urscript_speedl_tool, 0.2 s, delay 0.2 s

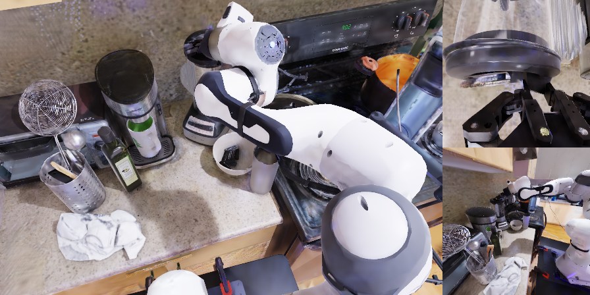R -75 471 717, -48 48 74, -83 1 -55, 27. Camera 832, 0 80 60, 100 0 0

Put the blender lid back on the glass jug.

speedl(in_tool([0.000, 0.000, 0.000, -0.01, 0.00, 0.01]), a=5)
rq_move(102)
